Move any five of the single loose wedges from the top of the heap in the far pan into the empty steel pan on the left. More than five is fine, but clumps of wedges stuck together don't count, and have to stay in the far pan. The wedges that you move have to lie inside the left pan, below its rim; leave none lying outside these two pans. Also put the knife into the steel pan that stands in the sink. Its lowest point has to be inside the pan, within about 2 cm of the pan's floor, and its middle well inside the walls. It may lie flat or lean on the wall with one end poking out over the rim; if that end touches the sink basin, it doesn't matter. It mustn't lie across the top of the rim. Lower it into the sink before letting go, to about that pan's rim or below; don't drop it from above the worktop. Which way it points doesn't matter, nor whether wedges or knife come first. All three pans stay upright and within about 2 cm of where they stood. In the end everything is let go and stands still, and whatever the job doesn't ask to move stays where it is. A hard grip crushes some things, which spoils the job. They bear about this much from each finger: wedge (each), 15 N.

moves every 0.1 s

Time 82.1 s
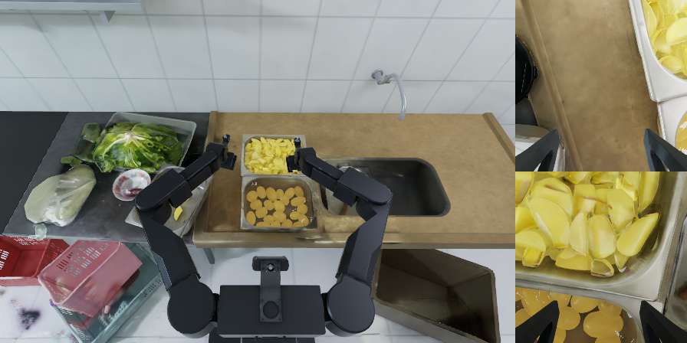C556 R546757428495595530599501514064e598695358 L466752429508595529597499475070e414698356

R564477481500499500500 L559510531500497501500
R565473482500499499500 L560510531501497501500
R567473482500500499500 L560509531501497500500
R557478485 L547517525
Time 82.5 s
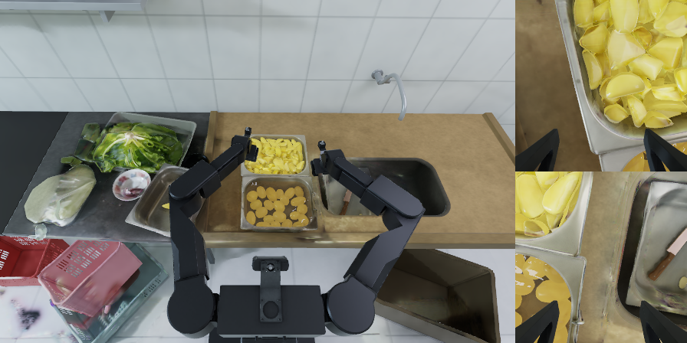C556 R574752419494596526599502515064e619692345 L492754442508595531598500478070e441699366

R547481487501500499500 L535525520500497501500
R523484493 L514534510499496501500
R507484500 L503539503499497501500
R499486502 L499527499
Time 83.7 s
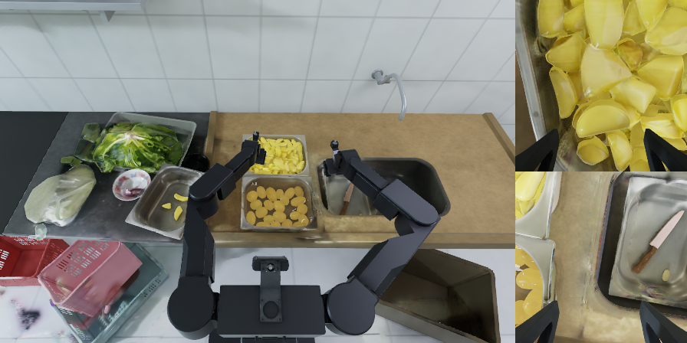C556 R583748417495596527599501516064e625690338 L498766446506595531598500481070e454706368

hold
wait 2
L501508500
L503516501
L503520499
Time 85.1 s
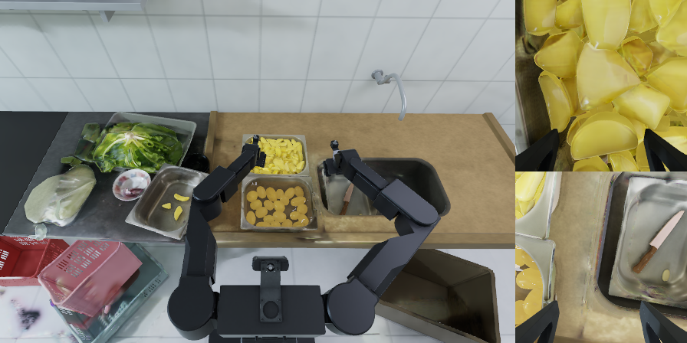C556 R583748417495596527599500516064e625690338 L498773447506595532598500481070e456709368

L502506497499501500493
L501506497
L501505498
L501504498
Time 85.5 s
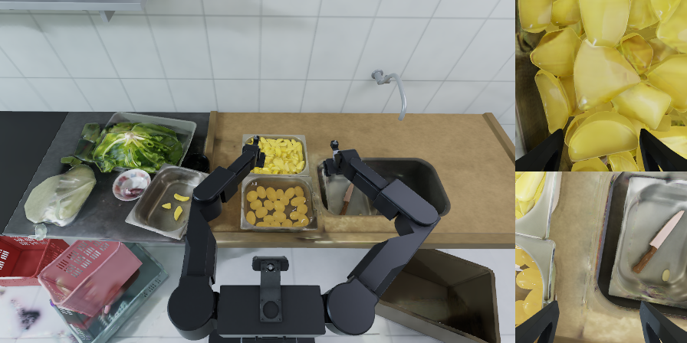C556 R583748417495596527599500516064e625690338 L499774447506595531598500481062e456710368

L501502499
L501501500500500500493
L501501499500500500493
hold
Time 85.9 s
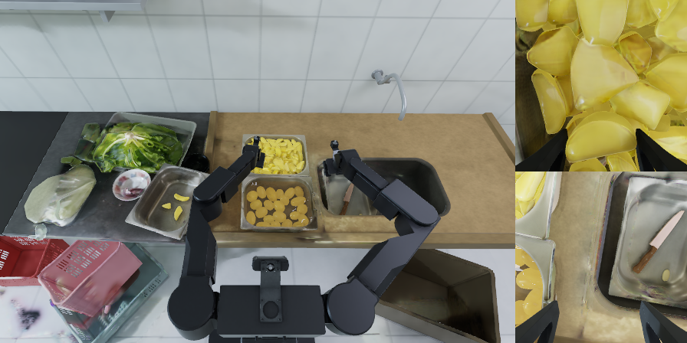C556 R583748417495596527599500516064e625690338 L499775447506595531598500480055e457710368

hold
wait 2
L499500500500500500496
L498500501500499500495
hold
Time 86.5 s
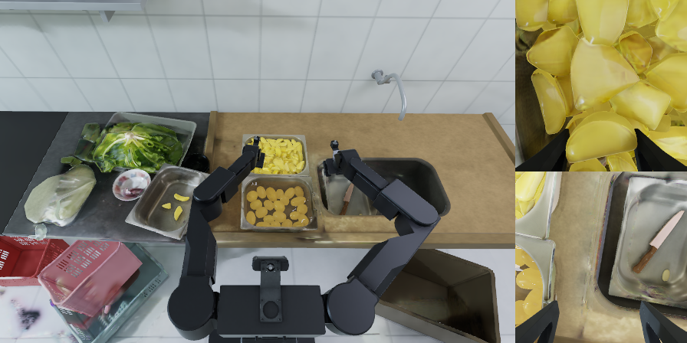C556 R583748417495596527599500516064e625690338 L499775447506595531598500481052e457710368

hold
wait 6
L500495500
L499491501
L498483502
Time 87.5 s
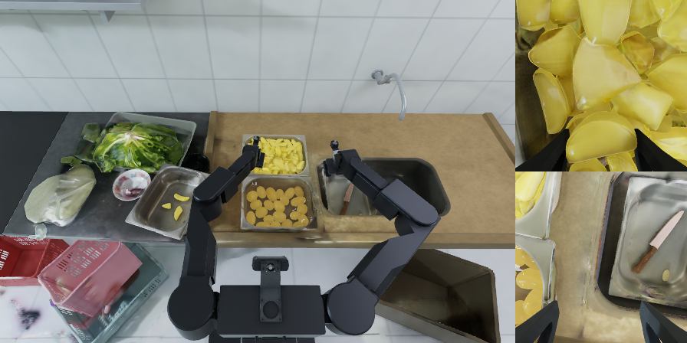C556 R583748417495596527599500516064e625690338 L499775447506595531598500481052e457710368

L497476503
L498464503
L496449506
L494457508
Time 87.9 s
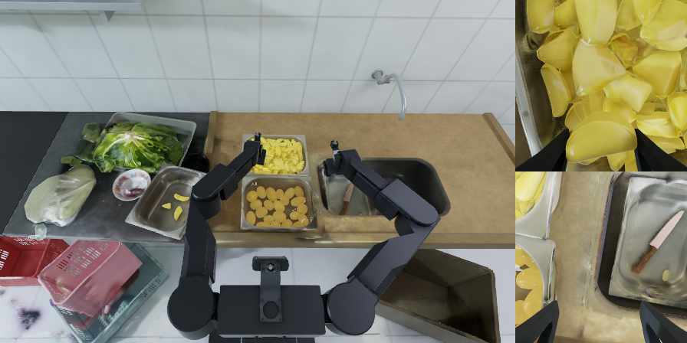C556 R583748417495596527599500516064e625690338 L500768445505596529598501480052e456706368

L493476507
L493493503
L493494502
L493494502
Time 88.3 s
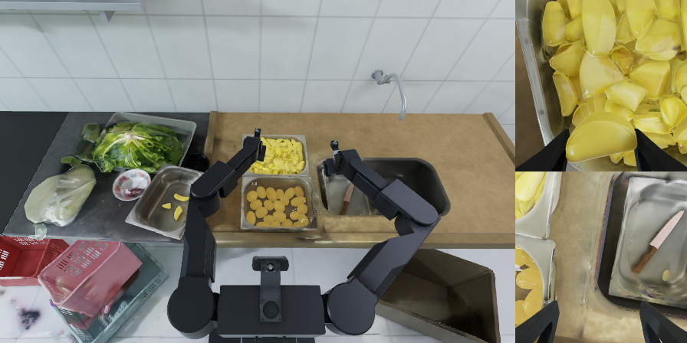C556 R583748417495596527599500516064e625690338 L499762447505595531598502480052e455703368

L493494502
L494496502
L497498501
hold
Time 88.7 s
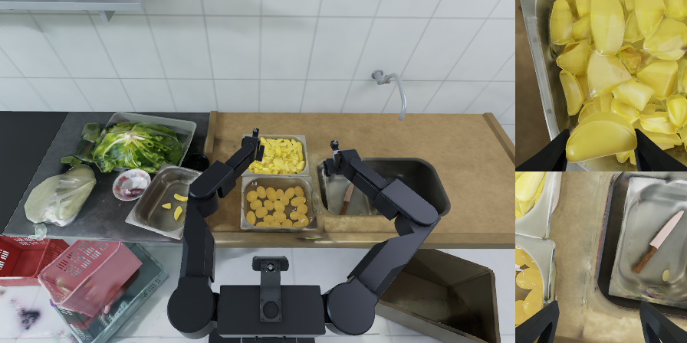C556 R583748417495596527599500516064e625690338 L498762447505595531598501481052e452703367

hold
L483498490
L466497479
L447496470500499500500
L444496465
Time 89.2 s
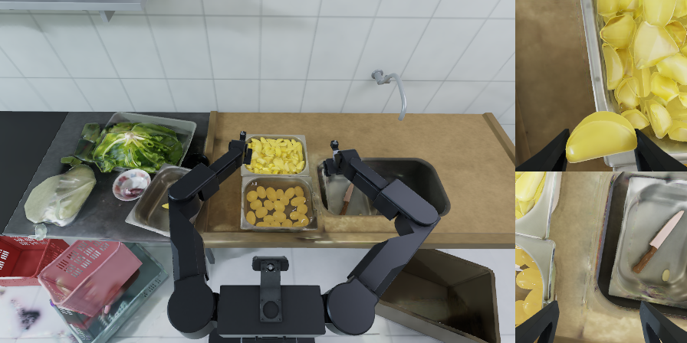C556 R583748417495596527599500516064e625690338 L484761441503595531599501485052e438702365

L450495461500502499500
L452495460500502499500
L450495461500501500500
L448494462500500500500
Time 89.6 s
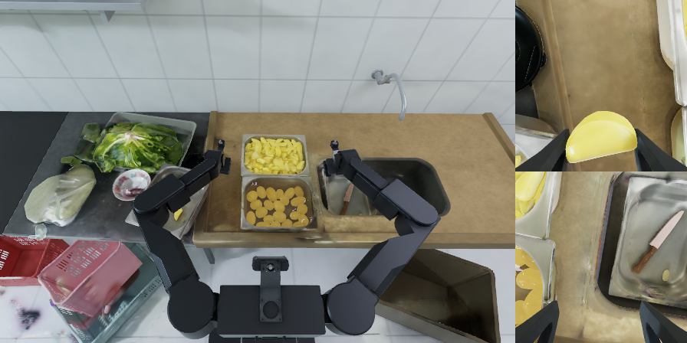C556 R583748417495596527599500516064e625690338 L459759425503595531599502486052e409701352

L447494463500499499500e447502460
L446494463e450502456
L445496464501499500500
L443499463
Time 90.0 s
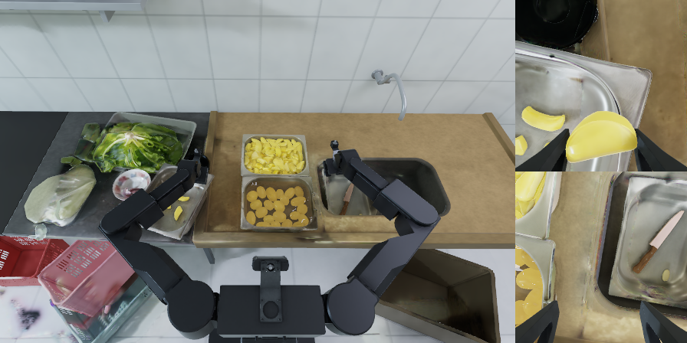C556 R583748417495596527599500516064e625690338 L436756411503595531599500489052e390700335

L445498464501499500500
L443497464501498500500
L443501464500497500500
L443504465
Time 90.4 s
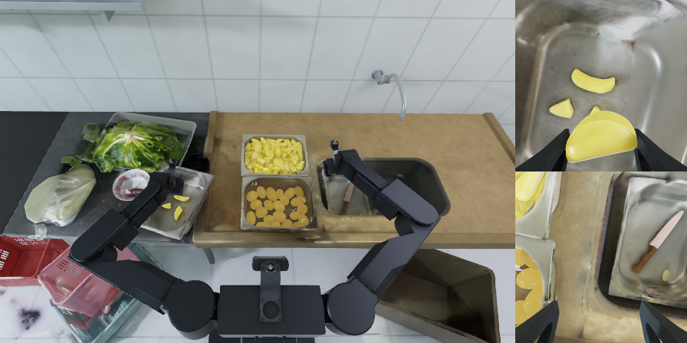C556 R583748417495596527599500516064e625690338 L413755397502595531600501491052e377699315

L451525469
L457542474500497500500
L473561480497498500500
L481567486497499501500
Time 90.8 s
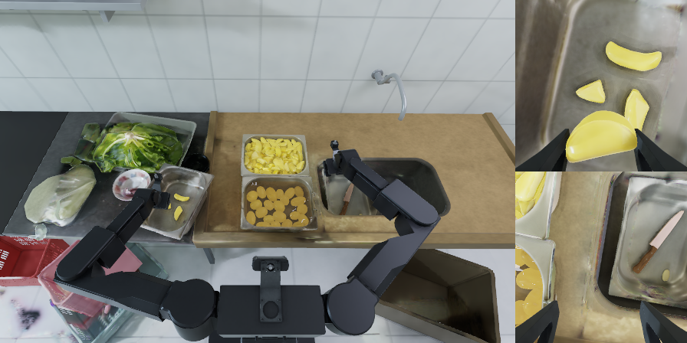C556 R583748417495596527599500516064e625690338 L400770389503594534600500491052e372701303

L487558490497499501500e501520505
L491545493497499501500e502518506
L497524502
L502510506
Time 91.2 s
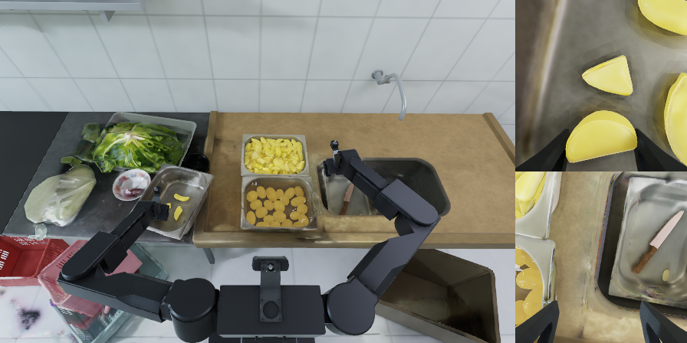C556 R583748417495596527599500516064e625690338 L395785384502595530600500494052e372705304

L505506506500502500512
L505504506500502500512
L505502506501501500508
L506502506
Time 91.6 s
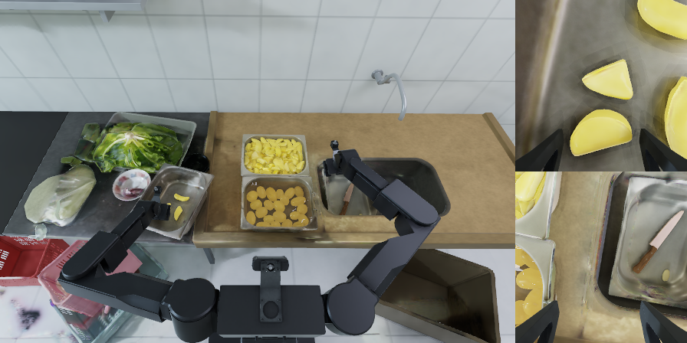C556 R583748417495596527599500516064e625690338 L395785385502595530600500493062e373705304

L506502505
L505502504
L501501502
hold
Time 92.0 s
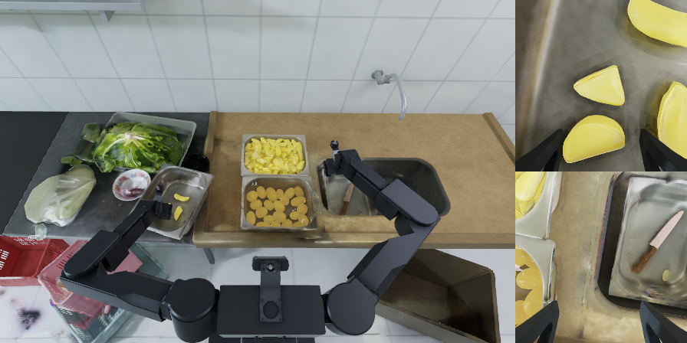C556 R583748417495596527599500516064e625690338 L397786386503595531600500492062e373706305

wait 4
L504481501
L507462503
L516439509503501500500
L521424514506501500500
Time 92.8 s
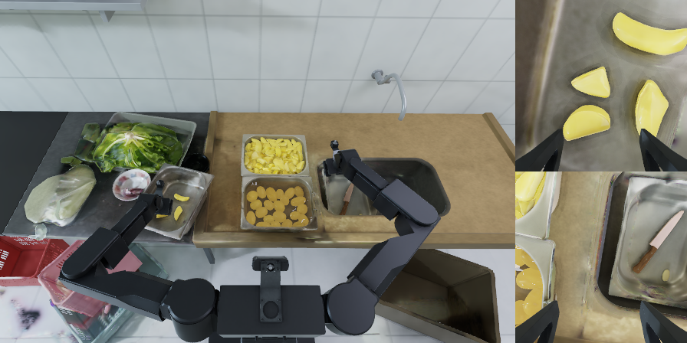C556 R583748417495596527599500516064e625690338 L399777386502596527600500493062e373704305

L534433517505502499500
L546447520504502499500
L564468526504504499500e516508540
L575480528504506499500e522511550
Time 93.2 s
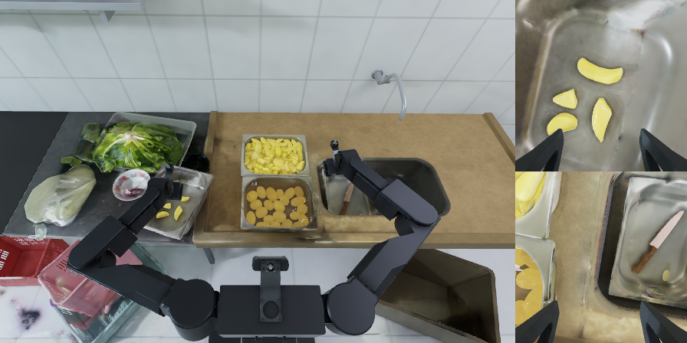C556 R583748417495596527599500516064e625690338 L417756396501595533600501494062e377703315

L575491525502504498500
L569497524501503500500
L568499524501504500500
L567495526502503500500
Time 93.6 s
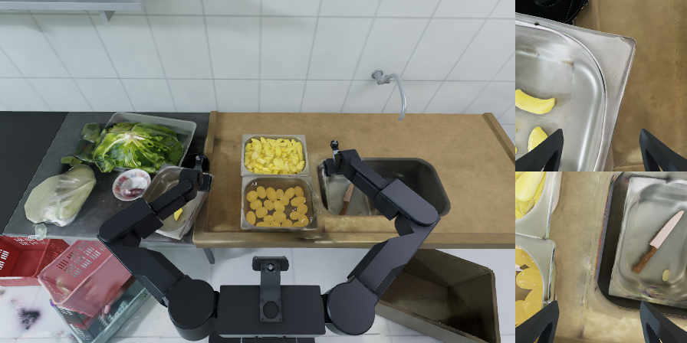C556 R583748417495596527599500516064e625690338 L445756405504594534600500490062e391707336

L564496527
L564496527
L563496528501501500500
L561496528
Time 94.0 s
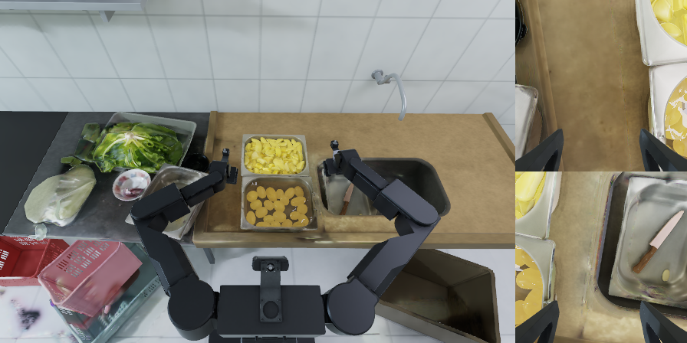C556 R583748417495596527599500516064e625690338 L468756414505594534599499489062e408708352

L560496529502500500500e558489533
L561496529e561488529
L561495527
L561496529501499501500
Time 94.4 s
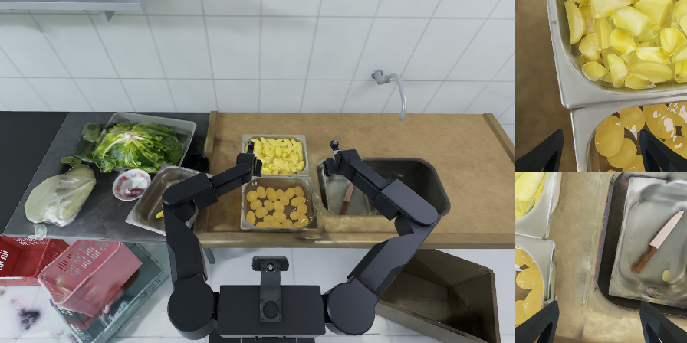C556 R583748417495596527599500516064e625690338 L494756424506594535599499487062e432706364

L559497530
L558495531502499501500
L547502527
L536509523501497500500
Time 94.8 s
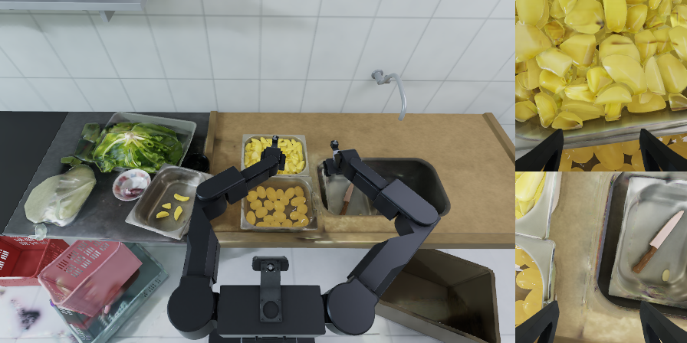C556 R583748417495596527599500516064e625690338 L522758434506593537599500485062e461706368

L513522514500496500500
L498531507499496500500
L491526501
L492515500
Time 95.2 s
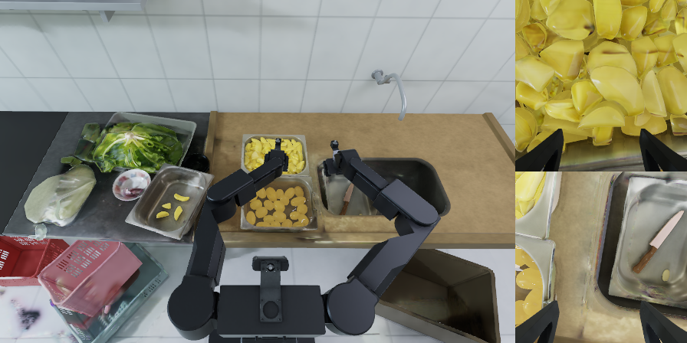C556 R583748417495596527599500516064e625690338 L524766436504593537599500488062e468710367

L496500502
L497499502
L497498502
L497497502
L498498501
L498499501
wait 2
L500507502
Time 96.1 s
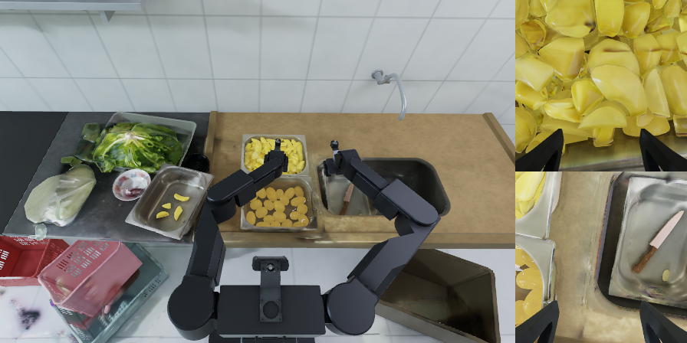C556 R583748417495596527599500516064e625690338 L524766437504593537599500488062e468710367

L501514504
L500517502
L505517497
L508517494
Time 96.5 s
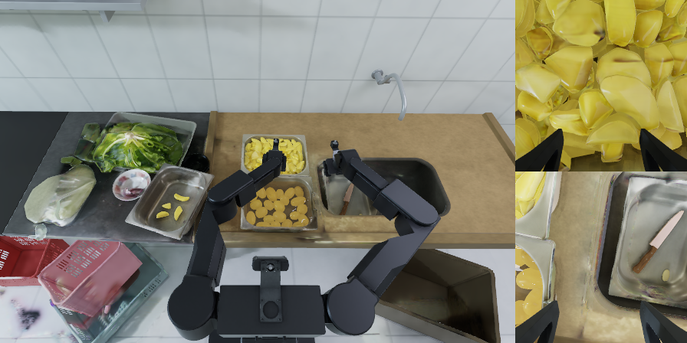C556 R583748417495596527599500516064e625690338 L522769439504592538599501489062e469712367

L507514494
L506511495
L505510496
L505508496
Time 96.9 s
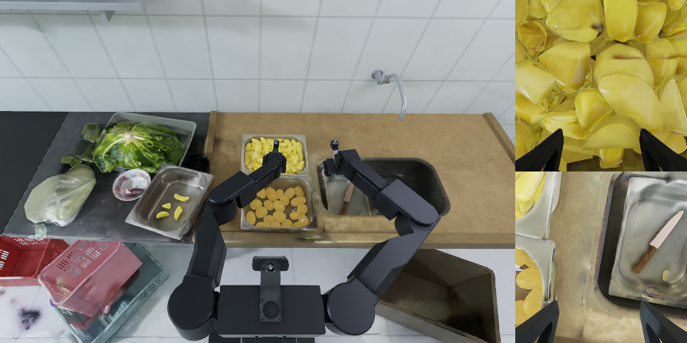C556 R583748417495596527599500516064e625690338 L522771439504592538599501489062e469713367

L506507495
L507506495499501500493
L507506495499501500493
L505504496
